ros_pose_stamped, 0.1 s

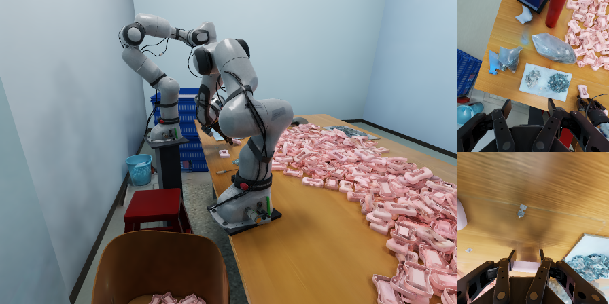R 266 165 22, 52 -2 -85, 6 100 1, 50. L 348 487 361, 17 0 -99, 0 -100 0, 75. Camera -464 -1113 527, 46 81 -36, 87 -49 0
right_pose: {position: {x: 0.2656, y: 0.1650, z: 0.0225}, orientation: {x: 0.029, y: 0.963, z: -0.005, w: 0.270}}
right_gripper: {position: 0.0502}
left_pose: {position: {x: 0.3482, y: 0.4866, z: 0.3609}, orientation: {x: 0.996, y: 0.002, z: 0.085, w: 0.001}}
left_gripper: {position: 0.0748}

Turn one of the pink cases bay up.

right_pose: {position: {x: 0.2642, y: 0.1623, z: 0.0215}, orientation: {x: 0.045, y: 0.965, z: -0.010, w: 0.257}}
right_gripper: {position: 0.0702}
left_pose: {position: {x: 0.3484, y: 0.4867, z: 0.3612}, orientation: {x: 0.996, y: 0.002, z: 0.085, w: 0.001}}
left_gripper: {position: 0.0744}
